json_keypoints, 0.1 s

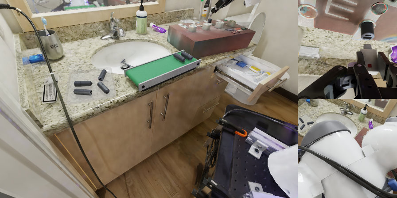R 684 398 159, 22 60 -77, -94 35 0, 23. Camera -309 314 354, 65 30 -70, 45 -89 4
{"arm": {"points": [657.1, 325.8, 251.2, 704.0, 390.5, 159.2, 663.4, 405.7, 159.3]}}

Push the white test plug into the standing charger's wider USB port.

{"arm": {"points": [655.9, 325.3, 250.5, 692.4, 394.0, 158.5, 673.3, 401.2, 158.6]}}
